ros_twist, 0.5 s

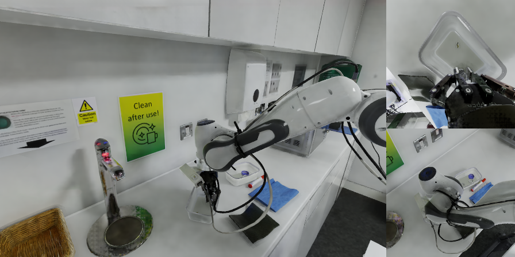R 611 206 17, -8 -5 -100, 98 -19 -7, 29. Camera 165 658 555, 74 -59 -33, -62 -78 1

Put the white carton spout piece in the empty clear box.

twist: {linear: {x: 0.020, y: -0.005, z: 0.000}, angular: {x: 0.00, y: 0.00, z: 0.00}}
gripper: {position: 0.029}
